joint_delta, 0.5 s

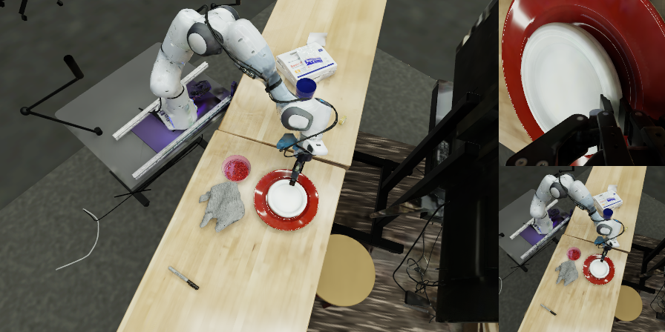R joints 36 29 -25 -107 -36 131 21, 651 36 32, 19 -58 -79, -24 75 -61, 12. Camera 869 -465 1190, -30 34 -89, 74 67 0

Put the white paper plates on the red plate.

R505490502495496495501511
